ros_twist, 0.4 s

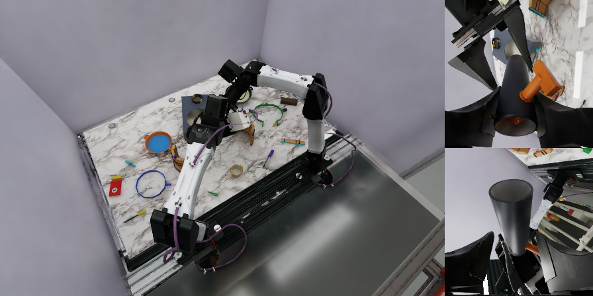R 301 36 271, -17 85 -51, -77 -43 -47, 74. L 273 64 286, 54 -54 -65, -74 6 -67, 50. Camera -183 311 940, 45 -29 -85, -54 -84 0

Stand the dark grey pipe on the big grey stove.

right_twist: {linear: {x: -0.004, y: 0.019, z: -0.011}, angular: {x: 0.00, y: -0.01, z: 0.00}}
right_gripper: {position: 0.074}
left_twist: {linear: {x: 0.000, y: 0.000, z: 0.000}, angular: {x: 0.00, y: 0.00, z: 0.00}}
left_gripper: {position: 0.038}
